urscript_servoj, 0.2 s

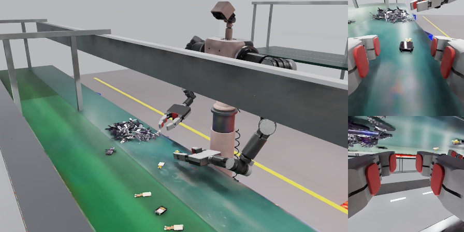R joints -138 102 -62 100 107 -66 -126, 286 -272 82, 83 51 -24, -52 85 0, 46. L joints -96 -77 134 -33 50 -64 -32, 308 51 40, 7 -96 -28, -100 -6 -3, 106. Torso joints 102. Base. Camera 1094 1452 855, -43 -84 -34, -89 46 0
servoj([-2.4112, 1.7849, -1.0740, 1.7452, 1.8762, -1.1461, -2.1958]) # right
rq_move(145) # right
servoj([-1.6696, -1.3418, 2.3426, -0.5752, 0.8765, -1.1122, -0.5520]) # left
rq_move(0) # left
set_torso([0.102])
set_base([0.000, 0.000, 0.0000])

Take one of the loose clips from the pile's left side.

servoj([-2.4210, 1.8064, -1.0539, 1.7373, 1.8996, -1.1447, -2.2195]) # right
rq_move(1) # left
set_base([0.000, 0.000, 0.0002])
